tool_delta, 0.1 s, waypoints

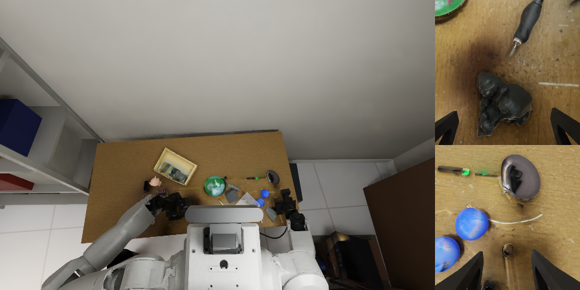R 349 1235 265, -12 73 67, 98 0 18, 46. L -179 1241 218, 48 87 6, 12 0 -99, 89. Camera 1315, 1 90 43, 100 -1 0

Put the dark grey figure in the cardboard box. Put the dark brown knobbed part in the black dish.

R497501511500501500501 L496501509500501499499
